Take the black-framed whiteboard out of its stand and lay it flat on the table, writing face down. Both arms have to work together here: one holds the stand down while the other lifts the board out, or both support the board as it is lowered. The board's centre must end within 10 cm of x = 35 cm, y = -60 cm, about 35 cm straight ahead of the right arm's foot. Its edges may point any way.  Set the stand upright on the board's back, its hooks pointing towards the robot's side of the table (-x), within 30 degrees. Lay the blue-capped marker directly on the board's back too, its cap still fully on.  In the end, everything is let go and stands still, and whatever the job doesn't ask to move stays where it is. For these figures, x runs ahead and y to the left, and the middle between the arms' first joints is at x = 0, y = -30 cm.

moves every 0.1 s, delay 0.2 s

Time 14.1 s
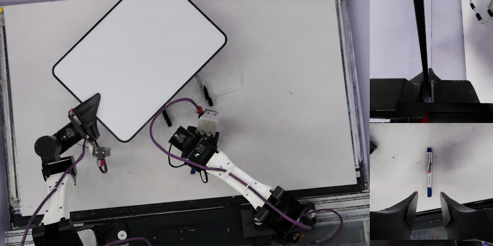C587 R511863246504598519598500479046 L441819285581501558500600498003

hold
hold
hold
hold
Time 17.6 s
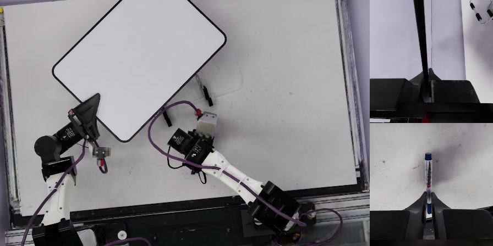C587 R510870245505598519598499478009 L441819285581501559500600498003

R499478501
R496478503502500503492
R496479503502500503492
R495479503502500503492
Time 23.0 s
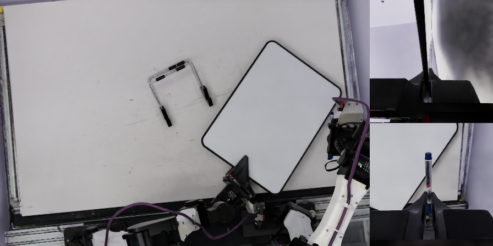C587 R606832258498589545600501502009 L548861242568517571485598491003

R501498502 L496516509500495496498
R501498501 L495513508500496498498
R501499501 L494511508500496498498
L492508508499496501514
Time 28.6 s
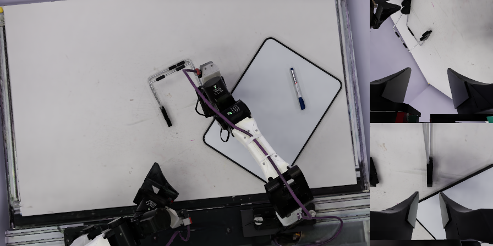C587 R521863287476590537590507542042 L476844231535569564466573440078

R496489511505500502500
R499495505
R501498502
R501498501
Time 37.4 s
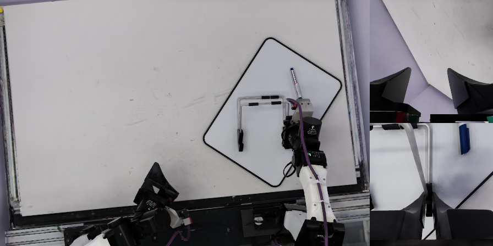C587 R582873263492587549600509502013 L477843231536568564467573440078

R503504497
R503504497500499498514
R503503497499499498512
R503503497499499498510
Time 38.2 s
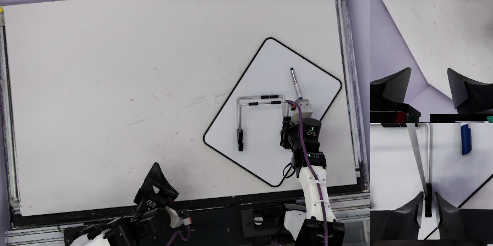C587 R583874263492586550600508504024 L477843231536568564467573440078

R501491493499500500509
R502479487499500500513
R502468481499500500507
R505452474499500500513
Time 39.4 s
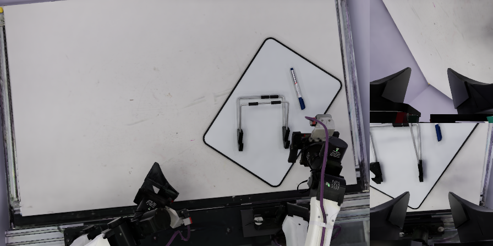C587 R590845250496586551600504501080 L477843231536568564467573440078

R492493496499498503500
R494492499500498503500
R493491500501498503500
R495492501501499503500
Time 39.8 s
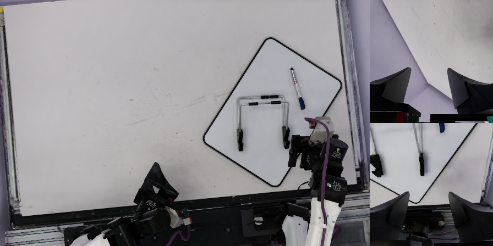C587 R590845248495587548600505501080 L477843231536568564467573440078

R496495501
R497498500
hold
hold
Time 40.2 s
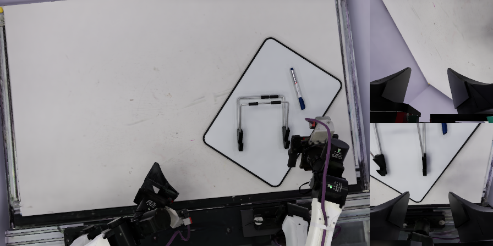C587 R588843248493587549600507503080 L477843231536568564467573440078

hold
hold
hold
hold
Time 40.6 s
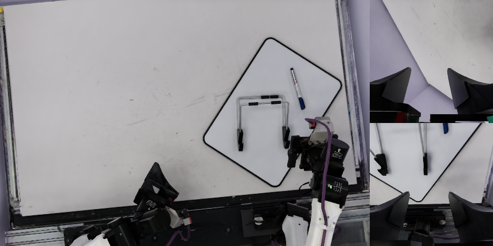C587 R588843248492587549600507503080 L477843231536568564467573440078

hold
hold
hold
hold
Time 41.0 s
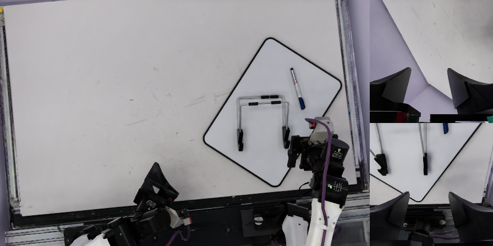C587 R588843248492587549600507503080 L477843231536568564467573440078

hold
hold
hold
hold
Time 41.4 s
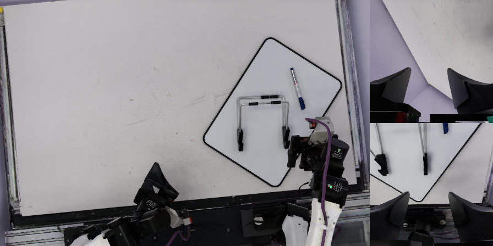C587 R588843248492587549600507502080 L477843231536568564467573440078

done
